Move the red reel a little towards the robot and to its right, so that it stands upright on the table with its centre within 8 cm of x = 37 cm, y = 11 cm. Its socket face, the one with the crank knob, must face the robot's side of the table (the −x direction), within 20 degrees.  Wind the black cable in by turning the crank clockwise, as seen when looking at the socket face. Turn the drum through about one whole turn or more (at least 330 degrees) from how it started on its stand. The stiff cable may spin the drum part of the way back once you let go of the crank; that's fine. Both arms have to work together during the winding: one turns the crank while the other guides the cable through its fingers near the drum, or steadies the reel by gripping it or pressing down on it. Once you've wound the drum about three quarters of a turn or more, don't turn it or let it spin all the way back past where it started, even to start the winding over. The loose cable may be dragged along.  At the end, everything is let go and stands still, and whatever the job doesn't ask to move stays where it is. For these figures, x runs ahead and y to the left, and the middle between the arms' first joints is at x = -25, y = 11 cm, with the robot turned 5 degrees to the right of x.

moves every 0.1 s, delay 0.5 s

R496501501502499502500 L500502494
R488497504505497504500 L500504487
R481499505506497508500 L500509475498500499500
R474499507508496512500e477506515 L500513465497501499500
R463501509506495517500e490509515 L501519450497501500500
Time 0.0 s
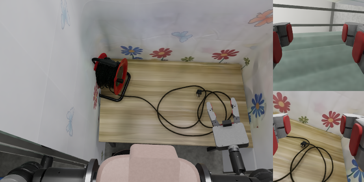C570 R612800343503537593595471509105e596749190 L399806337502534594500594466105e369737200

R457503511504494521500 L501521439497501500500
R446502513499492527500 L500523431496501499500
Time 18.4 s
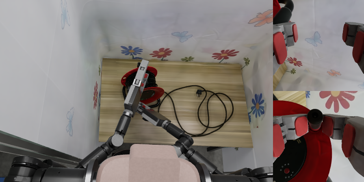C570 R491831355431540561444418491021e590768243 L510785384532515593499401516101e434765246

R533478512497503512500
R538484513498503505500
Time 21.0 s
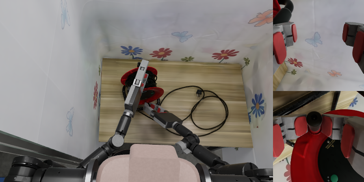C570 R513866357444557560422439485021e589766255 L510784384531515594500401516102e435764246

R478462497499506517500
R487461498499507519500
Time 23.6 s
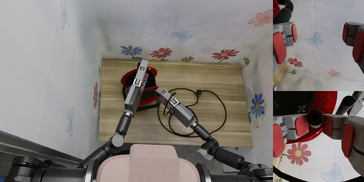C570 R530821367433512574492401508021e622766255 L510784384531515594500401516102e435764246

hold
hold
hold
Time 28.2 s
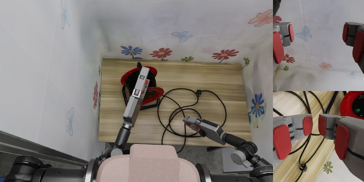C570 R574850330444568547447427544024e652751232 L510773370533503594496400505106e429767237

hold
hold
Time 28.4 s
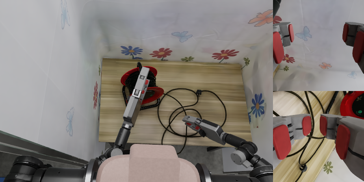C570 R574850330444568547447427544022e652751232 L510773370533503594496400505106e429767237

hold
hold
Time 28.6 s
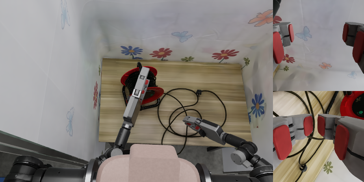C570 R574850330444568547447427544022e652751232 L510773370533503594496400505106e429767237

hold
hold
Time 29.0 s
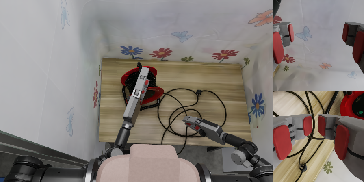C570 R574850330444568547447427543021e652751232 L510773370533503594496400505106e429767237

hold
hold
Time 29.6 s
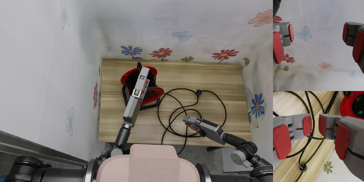C570 R574850330444568547447427543024e652751232 L510773370533503594496400505106e429767237

hold
hold
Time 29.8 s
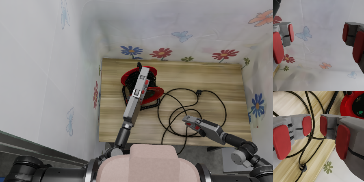C570 R574850330444568547447427543020e652751232 L510773370533503594496400505106e429767237

hold
hold
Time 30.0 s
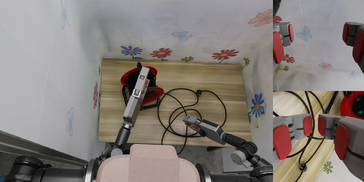C570 R574850330444568547447427543025e652751232 L510773370533503594496400505106e429767237

hold
hold
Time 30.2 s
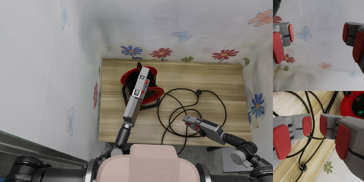C570 R574850330444568547447427543020e652751232 L510773370533503594496400505106e429767237

hold
hold
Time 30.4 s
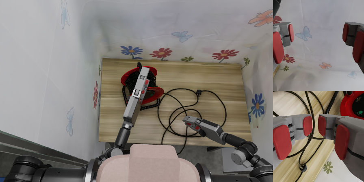C570 R574850330444568547447427543025e652751232 L510773370533503594496400505106e429767237

hold
hold
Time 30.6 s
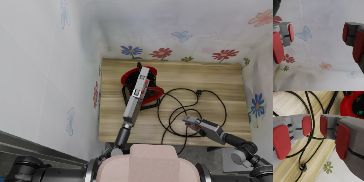C570 R574850330444568547447427543022e652751232 L510773370533503594496400505106e429767237

hold
hold
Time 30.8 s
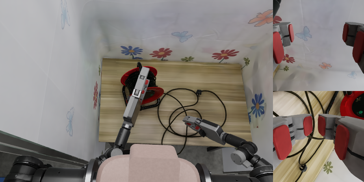C570 R574850330444568547447427543022e652751232 L510773370533503594496400505106e429767237

hold
hold
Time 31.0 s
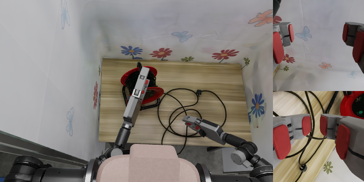C570 R574850330444568547447427543024e652751232 L510773370533503594496400505106e429767237

hold
hold
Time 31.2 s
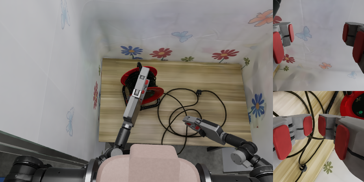C570 R574850330444568547447427543019e652751232 L510773370533503594496400505106e429767237

hold
hold
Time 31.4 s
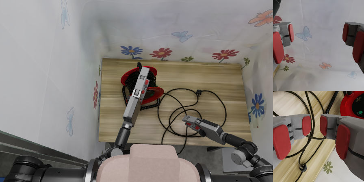C570 R574850330444568547447427543024e652751232 L510773370533503594496400505106e429767237

hold
hold
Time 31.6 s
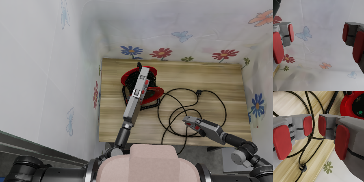C570 R574850330444568547447427543020e652751232 L510773370533503594496400505106e429767237

hold
hold
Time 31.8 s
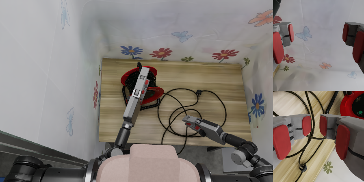C570 R574850330444568547447427543024e652751232 L510773370533503594496400505106e429767237

hold
hold
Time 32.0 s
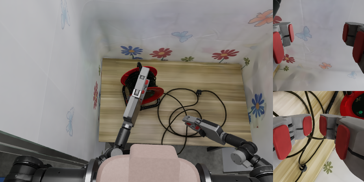C570 R574850330444568547447427543021e652751232 L510773370533503594496400505106e429767237

hold
hold
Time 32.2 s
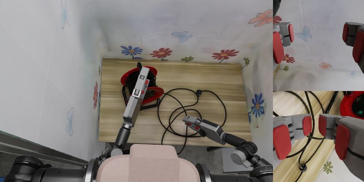C570 R574850330444568547447427543023e652751232 L510773370533503594496400505106e429767237

hold
hold
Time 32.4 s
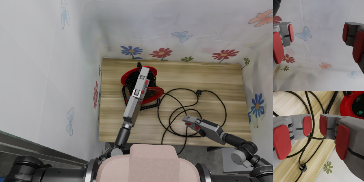C570 R574850330444568547447427543020e652751232 L510773370533503594496400505106e429767237

hold
hold
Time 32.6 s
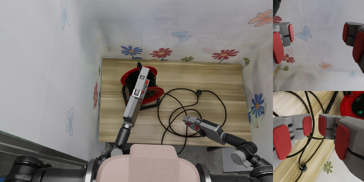C570 R574850330444568547447427543025e652751232 L510773370533503594496400505106e429767237

hold
hold
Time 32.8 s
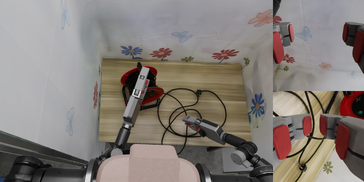C570 R574850330444568547447427543021e652751232 L510773370533503594496400505106e429767237

hold
hold
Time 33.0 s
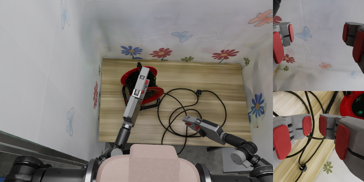C570 R574850330444568547447427543024e652751232 L510773370533503594496400505106e429767237

hold
hold
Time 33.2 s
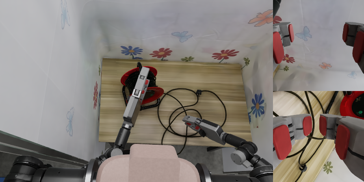C570 R574850330444568547447427543021e652751232 L510773370533503594496400505106e429767237

hold
hold
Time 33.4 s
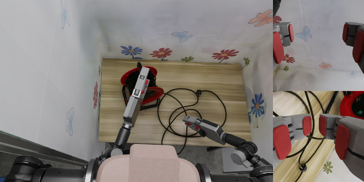C570 R574850330444568547447427543025e652751232 L510773370533503594496400505106e429767237

hold
hold
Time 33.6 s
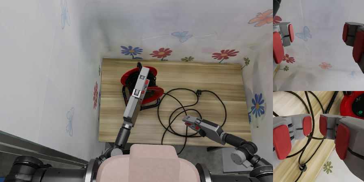C570 R574850330444568547447427543022e652751232 L510773370533503594496400505106e429767237

R501497500500500500511
R502494500501500501514
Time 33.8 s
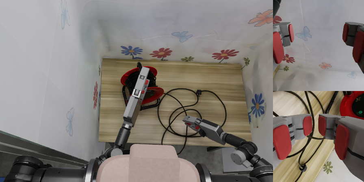C570 R574850330444568547447427543025e652751232 L510773370533503594496400505106e429767237

R503489500502500503534
R504486500503500503538
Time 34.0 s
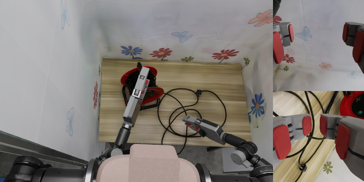C570 R574850330444568547447427543021e652751232 L510773370533503594496400505106e429767237

R505484500503500503540
R505484499503500504531
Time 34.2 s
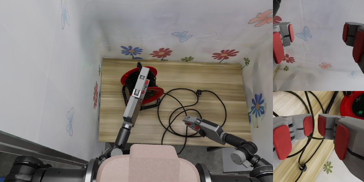C570 R574850330444568547447427543032e653750232 L510773370533503594496400505106e429767237

R504489499502500503521
R503495498501500501511
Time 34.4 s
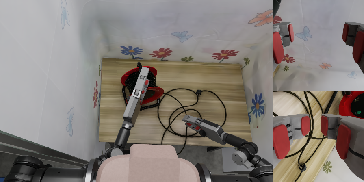C570 R575848330443567548448426543042e654749232 L510773370533503594496400505106e429767237

R502498499
hold
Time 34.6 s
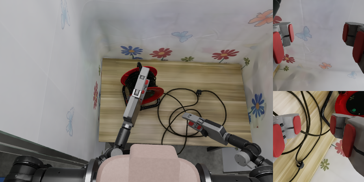C570 R576843331441564550451423540084e658744233 L510773370533503594496400505106e429767237

hold
hold
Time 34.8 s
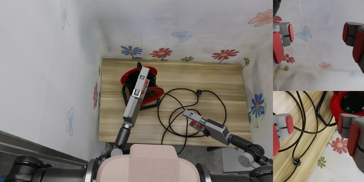C570 R577840331440561552453421539103e661741235 L510773370533503594496400505106e429767237

hold
hold
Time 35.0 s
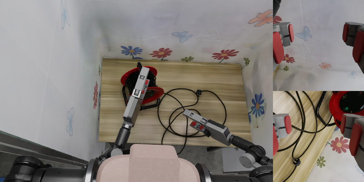C570 R578840330440560552453420538106e662740235 L510773370533503594496400505106e429767237

hold
hold
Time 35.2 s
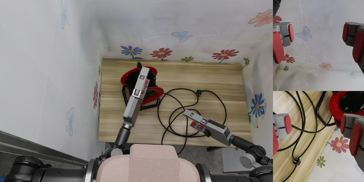C570 R578840330440561552453420538106e662740235 L510773370533503594496400505106e429767237

hold
hold
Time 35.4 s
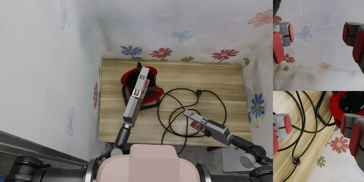C570 R578840330440561552453420538106e662740235 L510773370533503594496400505106e429767237

hold
hold
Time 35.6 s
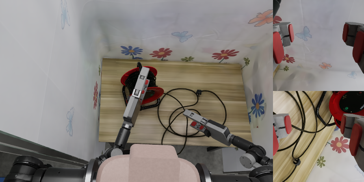C570 R578840330440561552453420538106e662740235 L510773370533503594496400505106e429767237

hold
hold
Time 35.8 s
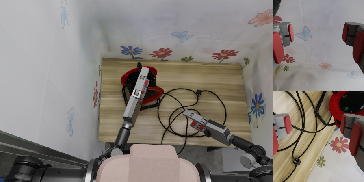C570 R578840330440561552453420538106e662740235 L510773370533503594496400505106e429767237

hold
hold
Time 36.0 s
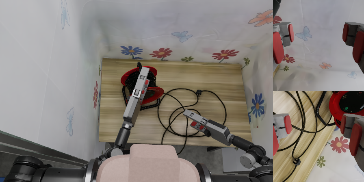C570 R578840330440560552453420538106e662740235 L510773370533503594496400505106e429767237

done
